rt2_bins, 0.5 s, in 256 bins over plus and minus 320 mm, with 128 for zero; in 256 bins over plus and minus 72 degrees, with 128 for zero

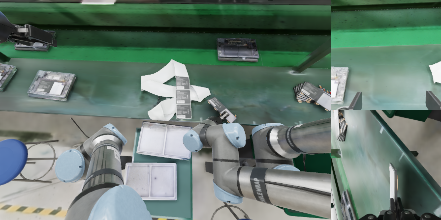R 275 -247 73, 53 -61 -60, -41 44 -80, 5. L 370 441 431, 48 0 -88, -2 -100 -1, 87. Camera 51 15 753, 33 6 -94, 7 -100 -4

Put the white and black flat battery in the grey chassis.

0 156 111 142 128 125 150 255 128 128 128 128 128 128 1
